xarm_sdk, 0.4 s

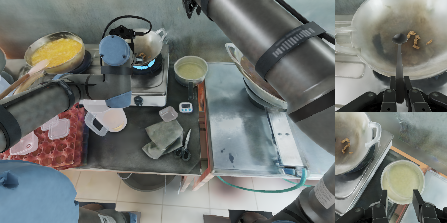R 719 -63 406, 38 16 -91, 50 -86 6, 35. L 622 206 248, 68 15 -72, 12 -99 -10, 13. Camera 69 -2 738, 52 4 -85, 5 -100 -2
right.set_servo_cartesian([718.7, -63.3, 406.3, 176.4, -24.1, 31.7])
right.set_gripper_position(344)
left.set_servo_cartesian([622.0, 205.8, 247.6, -172.2, -43.6, 1.3])
left.set_gripper_position(123)

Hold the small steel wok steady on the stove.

right.set_servo_cartesian([718.6, -63.4, 406.4, 176.3, -24.0, 31.7])
right.set_gripper_position(342)
left.set_servo_cartesian([623.2, 204.5, 224.7, -172.7, -44.1, 1.9])
left.set_gripper_position(1)
